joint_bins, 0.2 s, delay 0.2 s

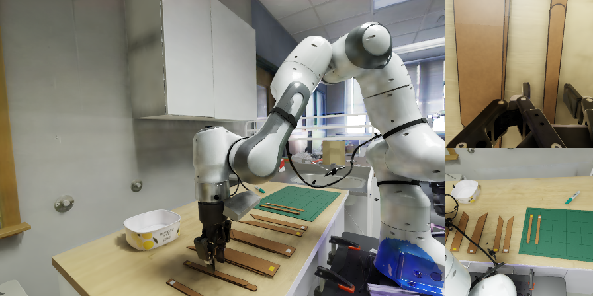R joints 33 17 11 -127 -5 142 41, 393 385 28, -2 0 -100, -10 99 0, 39. Camera 49 797 362, 60 -80 -7, -80 -60 -4

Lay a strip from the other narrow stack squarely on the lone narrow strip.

127 128 129 128 127 128 129 119
